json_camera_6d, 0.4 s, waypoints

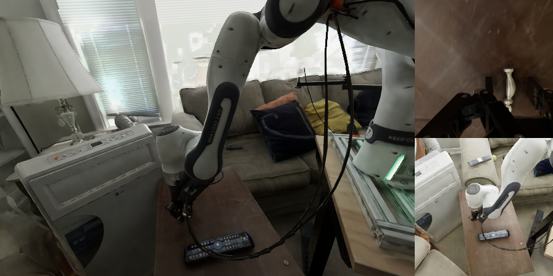R -82 287 627, 11 91 41, -59 39 -71, 40. Camera 529, -8 -90 -42
{"arm": {"position": [-0.082, 0.287, 0.627], "rotation": [0.800, 0.165, -0.577, -0.591, 0.388, -0.708], "gripper": 0.040}}

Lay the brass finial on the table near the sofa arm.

{"arm": {"position": [-0.082, 0.286, 0.626], "rotation": [0.800, 0.165, -0.577, -0.591, 0.388, -0.707], "gripper": 0.000}}
